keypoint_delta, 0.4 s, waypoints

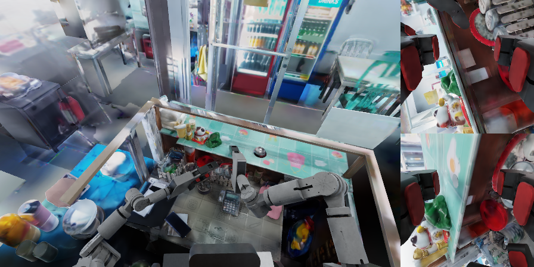R 202 990 764, 1 55 83, -2 83 -55, 106. L 72 1013 688, 77 25 59, -38 92 10, 106. Camera 1241, 1 71 70, 100 -1 0

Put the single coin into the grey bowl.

R500497501498506498499497501 L544452535546474478477455510
